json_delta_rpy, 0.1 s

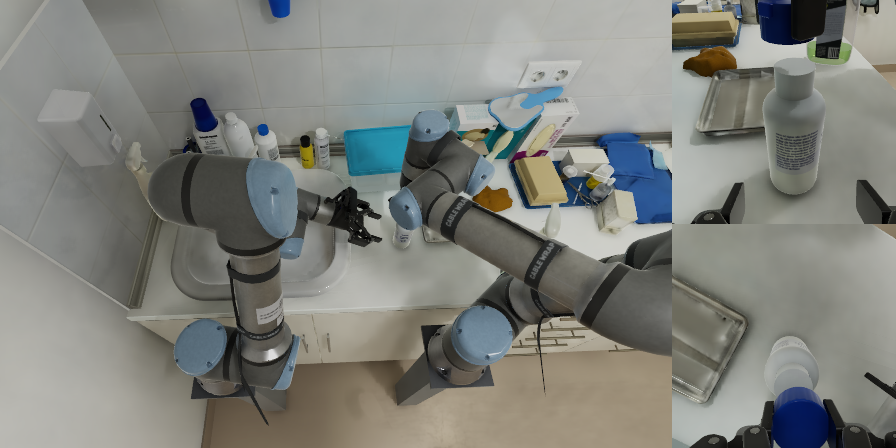R 354 -198 176, 0 -1 -100, -51 86 -1, 37. L 354 -130 78, -7 -87 -48, -100 8 0, 77. Camera -195 12 1015, 52 -1 -85, -4 -100 -1

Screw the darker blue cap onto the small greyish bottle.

{"right": {"position": {"x": -0.5, "y": -0.8, "z": 0.0}, "grip": 0.00}, "left": {"grip": 0.89}}
